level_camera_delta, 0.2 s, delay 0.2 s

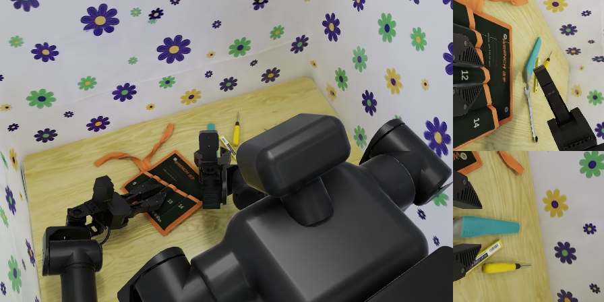R -38 1054 760, -6 57 82, 100 1 6, 47. L -185 1074 633, 68 41 61, 66 0 -75, 21. Camera 1108, 0 81 59, 100 0 0

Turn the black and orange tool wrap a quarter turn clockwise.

R499502500500500499502 L507497511500531499489
